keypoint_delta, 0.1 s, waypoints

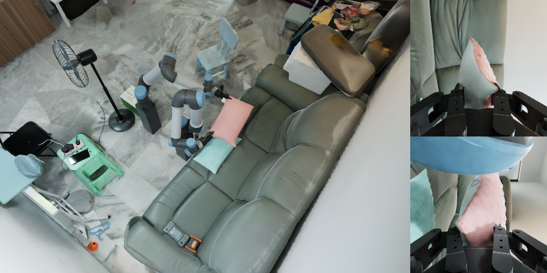R 70 2123 1110, 76 0 65, 0 -100 0, 30. L 221 2110 1434, 80 -1 -61, -1 -100 0, 29. Camera 2771, 0 89 45, 100 0 0

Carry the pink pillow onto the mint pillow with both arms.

R486503478496470503496529503 L498508473496531496495472496
